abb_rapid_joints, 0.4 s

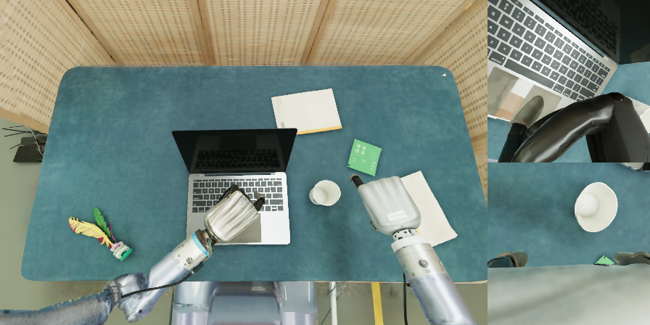R joints 61 -60 -13 -122 -31 76 -48, 398 -268 162, 5 2 -100, 93 36 5, 95, tips -15 73 133, -26 160 142, -33 74 91, -46 78 77, -59 77 63. L joints -45 -101 -11 -83 93 60 47, 391 19 123, 23 -26 -94, 55 -76 35, 59, tips 7 95 118, 20 145 134, 34 86 85, 42 90 62, 55 91 47. Camera 344 14 721, 25 1 -97, 2 -100 -1
T_ROB_R: MoveAbsJ [60.9,-60.1,-13.2,-122.1,-31.2,75.7,-47.6], vmax, fine, tool0;
T_ROB_R: g_MoveTo 94.9;
T_ROB_R: Set_thumb [-14.6,73.1,132.6];
T_ROB_R: Set_index [-25.9,159.5,141.9];
T_ROB_R: Set_middle [-33.3,73.7,90.9];
T_ROB_R: Set_ring [-46.0,78.4,77.1];
T_ROB_R: Set_little [-58.6,77.3,63.1];
T_ROB_L: MoveAbsJ [-45.1,-100.8,-10.7,-82.7,93.0,60.0,47.4], vmax, fine, tool0;
T_ROB_L: g_MoveTo 59.4;
T_ROB_L: Set_thumb [7.3,95.2,117.6];
T_ROB_L: Set_index [20.3,144.9,133.6];
T_ROB_L: Set_middle [33.6,86.0,85.2];
T_ROB_L: Set_ring [41.6,90.3,61.6];
T_ROB_L: Set_little [54.5,90.8,47.4];

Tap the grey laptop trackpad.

T_ROB_R: g_MoveTo 96.1;
T_ROB_R: Set_thumb [-14.5,73.5,132.4];
T_ROB_R: Set_index [-26.0,159.2,142.0];
T_ROB_L: MoveAbsJ [-40.3,-109.4,-4.7,-76.2,94.9,61.4,46.7], vmax, fine, tool0;
T_ROB_L: g_MoveTo 56.8;
T_ROB_L: Set_thumb [7.3,95.0,117.7];
T_ROB_L: Set_index [20.1,145.4,133.6];
